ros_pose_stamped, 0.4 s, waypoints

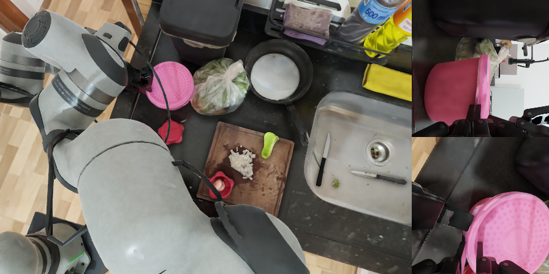R 478 197 103, 16 -29 -95, 47 -82 33, 16. L 505 222 82, 8 -99 -9, 1 -9 100, 3. Camera 251 -38 867, 18 5 -98, 27 -96 0
right_pose: {position: {x: 0.4776, y: 0.1973, z: 0.1033}, orientation: {x: 0.953, y: 0.255, z: 0.038, w: 0.161}}
right_gripper: {position: 0.0159}
left_pose: {position: {x: 0.5054, y: 0.2220, z: 0.0816}, orientation: {x: 0.736, y: 0.031, z: 0.029, w: 0.675}}
left_gripper: {position: 0.0031}

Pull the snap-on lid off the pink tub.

right_pose: {position: {x: 0.4830, y: 0.1926, z: 0.0993}, orientation: {x: 0.952, y: 0.252, z: 0.042, w: 0.167}}
right_gripper: {position: 0.0164}
left_pose: {position: {x: 0.5023, y: 0.2253, z: 0.0816}, orientation: {x: 0.737, y: 0.032, z: 0.028, w: 0.675}}
left_gripper: {position: 0.0004}
